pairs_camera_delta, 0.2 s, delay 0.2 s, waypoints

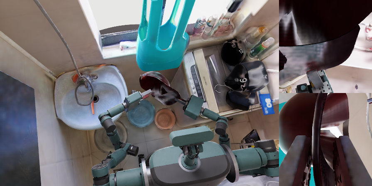R 224 34 1160, -87 -44 21, -44 55 -71, 11. L 46 5 1108, 84 -43 34, 18 -37 -91, 60. Camera 2127, 0 -24 -97

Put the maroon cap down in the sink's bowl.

R: position x=-1 y=+0 z=-1 rotation rx=-0.1 ry=+0.0 rz=+0.1 grip=-11 | L: position x=-6 y=+9 z=+6 rotation rx=+0.6 ry=-7.7 rz=-1.6 grip=+1
